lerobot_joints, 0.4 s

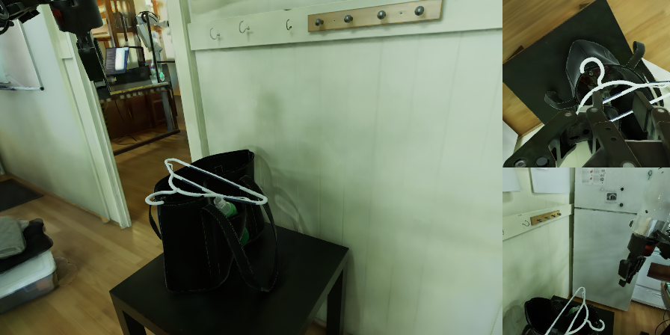R joints 1 -24 21 -147 15 134 44, 414 184 129, 14 11 -98, 53 83 17, 36. Camera 84 -424 197, 74 56 -38, 58 -81 -8
{"j1.pos": 1.4, "j2.pos": -24.5, "j3.pos": 21.0, "j4.pos": -146.8, "j5.pos": 14.7, "j6.pos": 134.0, "j7.pos": 44.0, "grip.pos": 41}

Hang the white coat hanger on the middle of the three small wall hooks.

{"j1.pos": -4.3, "j2.pos": -8.2, "j3.pos": 24.9, "j4.pos": -137.7, "j5.pos": 12.9, "j6.pos": 138.6, "j7.pos": 62.1, "grip.pos": 42}
